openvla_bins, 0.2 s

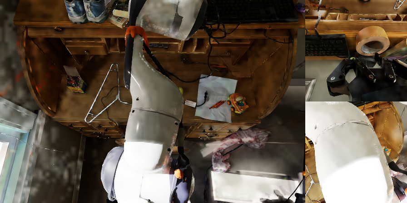R 87 -364 704, 1 -27 96, -100 -1 1, 55. Camera 1222, 0 -35 -94

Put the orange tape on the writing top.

134 125 141 128 128 128 158
